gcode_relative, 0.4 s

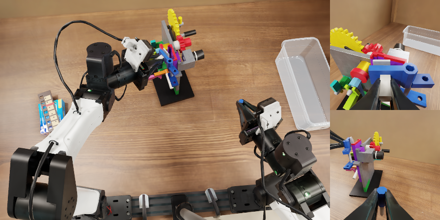R 217 -169 240, 93 34 -15, 34 -94 -1, 10. L 373 39 233, 48 -83 -27, -86 -51 3, 11. Camera -41 47 891, 37 -2 -93, -8 -100 -1

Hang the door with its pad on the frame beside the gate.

T1 G91 G1 X0.0 Y0.0 Z0.0 A0.0 B0.0 C0.0 S0.0
T2 G91 G1 X-0.5 Y-1.9 Z-0.3 A0.3 B0.0 C-0.4 S0.0
